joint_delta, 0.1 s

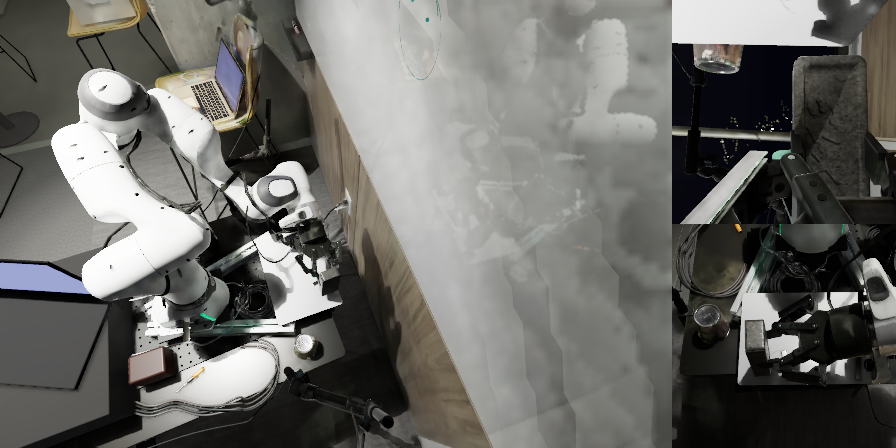R joints -75 -60 110 -155 -1 141 113, 362 -94 149, 3 -91 -41, 100 5 -5, 45. Camera 277 -404 1019, 17 47 -87, 94 -33 0

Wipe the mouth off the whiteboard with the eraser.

R467485535527517481528460
